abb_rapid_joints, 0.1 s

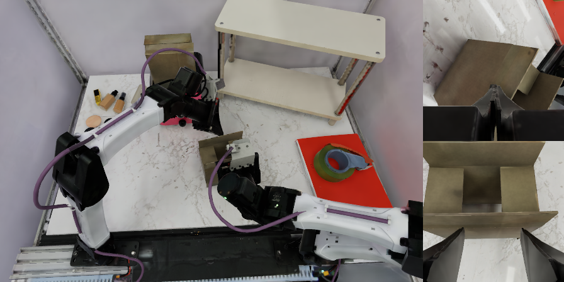R joints 68 64 39 -14 51 29, 214 -84 171, 90 19 -39, 22 -98 3, 62. L joints -36 111 98 -39 30 -19, 326 -48 184, 13 -71 -69, -50 -65 57, 0. Camera -101 -35 858, 51 2 -86, 0 -100 -2
T_ROB_R: MoveAbsJ [68.4,63.7,38.9,-13.9,50.7,29.3], vmax, fine, tool0;
T_ROB_R: g_MoveTo 61.7;
T_ROB_L: MoveAbsJ [-36.2,111.0,97.5,-39.1,29.6,-19.1], vmax, fine, tool0;
T_ROB_L: g_MoveTo 0.0;

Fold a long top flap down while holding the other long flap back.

T_ROB_R: MoveAbsJ [66.7,65.1,39.3,-8.8,48.5,26.7], vmax, fine, tool0;
T_ROB_R: g_MoveTo 61.9;
T_ROB_L: MoveAbsJ [-37.8,108.6,94.2,-38.7,29.7,-21.0], vmax, fine, tool0;
